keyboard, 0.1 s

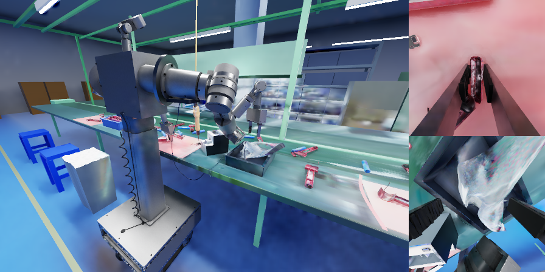R 331 334 965, -1 100 -7, 24 -7 -97, 96. L -304 503 1276, 17 98 14, 65 0 -76, 18. Camera 518, 0 34 94, 100 0 0

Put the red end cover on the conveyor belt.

L> d3 r3 s3 x3
